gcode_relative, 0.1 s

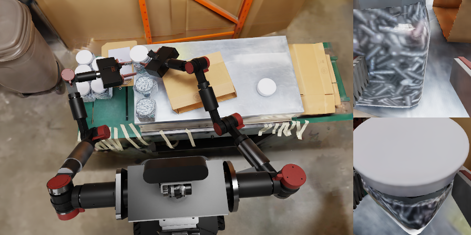R 614 103 289, 52 65 -56, 78 -62 1, 62. L 596 185 232, 27 -93 -25, -96 -28 0, 57. Camera -6 -3 1303, 29 -2 -96, -7 -100 0

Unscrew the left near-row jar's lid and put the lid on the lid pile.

T1 G91 G1 X-0.4 Y1.1 Z2.0 A0.0 B0.0 C0.2 S49.7
T2 G91 G1 X0.0 Y0.0 Z0.0 A0.0 B0.0 C0.0 S55.6
